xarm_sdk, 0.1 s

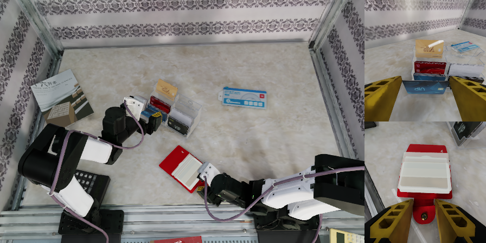R 118 -59 16, 45 56 -69, 78 -63 0, 37. L 368 135 95, 80 -49 -35, -52 -85 1, 84. Camera -159 -12 942, 49 2 -87, -1 -100 -4
right.set_servo_cartesian([117.6, -58.5, 15.6, -179.7, -46.1, 51.0])
right.set_gripper_position(340)
left.set_servo_cartesian([368.0, 134.8, 95.3, 178.6, -69.5, -30.1])
left.set_gripper_position(770)

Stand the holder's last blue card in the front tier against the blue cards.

right.set_servo_cartesian([117.4, -58.4, 15.6, -179.6, -46.1, 50.9])
right.set_gripper_position(264)
left.set_servo_cartesian([369.3, 126.6, 100.5, 181.9, -72.2, -35.8])
left.set_gripper_position(734)
